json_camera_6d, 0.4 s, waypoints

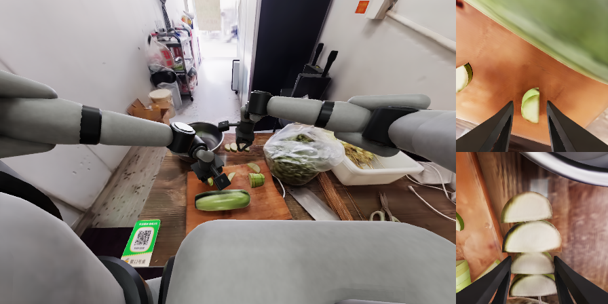R 55 -27 610, -16 69 71, 3 -71 70, 44. L -70 108 542, 0 71 70, -80 42 -42, 37. Base. Camera 500, 0 -70 -71
{"right": {"position": [0.055, -0.027, 0.610], "rotation": [-0.986, -0.132, -0.097, 0.026, -0.713, 0.701], "gripper": 0.044}, "left": {"position": [-0.070, 0.108, 0.542], "rotation": [0.595, 0.562, -0.575, -0.804, 0.419, -0.421], "gripper": 0.037}, "base": [0.000, 0.000, 0.000]}

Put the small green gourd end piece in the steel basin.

{"right": {"position": [0.053, -0.037, 0.599], "rotation": [-0.986, -0.130, -0.103, 0.021, -0.714, 0.699], "gripper": 0.040}, "left": {"position": [-0.071, 0.111, 0.546], "rotation": [0.597, 0.564, -0.571, -0.803, 0.422, -0.422], "gripper": 0.030}, "base": [0.000, 0.000, 0.000]}
